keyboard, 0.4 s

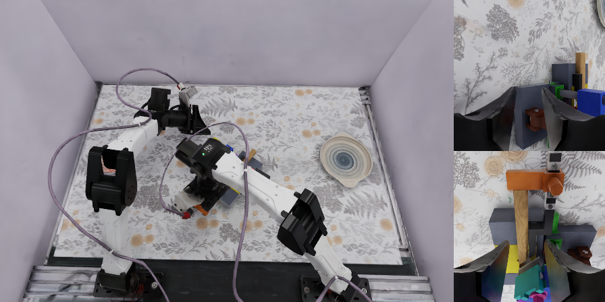R -49 798 270, -15 97 -16, -78 -2 62, 42. L -81 822 506, 81 51 29, 58 -65 -49, 32. Camera 909, 0 89 46, 100 0 0

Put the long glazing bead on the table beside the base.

R> d1 x1
